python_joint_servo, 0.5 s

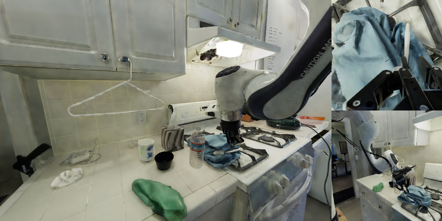R joints -3 6 -10 -141 -53 152 -25, 491 -163 104, 13 -43 -89, -83 44 -34, 23. Camera 253 339 350, 84 -52 -16, -53 -85 -4
arm.servo_j([-0.060, 0.109, -0.182, -2.465, -0.925, 2.652, -0.430])
arm.gripper.move(0.023)

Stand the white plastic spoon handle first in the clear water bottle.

arm.servo_j([-0.060, 0.218, -0.202, -2.411, -0.993, 2.668, -0.344])
